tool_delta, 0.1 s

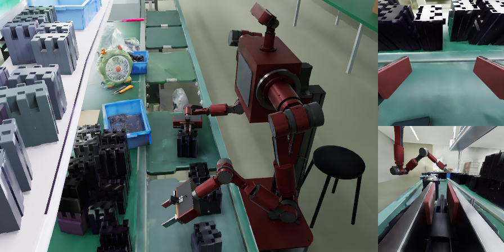R -8 1027 1447, 0 -7 -100, -100 -1 1, 16. L -89 1027 889, -77 63 -7, -9 1 100, 91. Camera 1171, 0 56 83, 100 0 0

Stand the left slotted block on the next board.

R513501497500496501499 L499501500500500500500
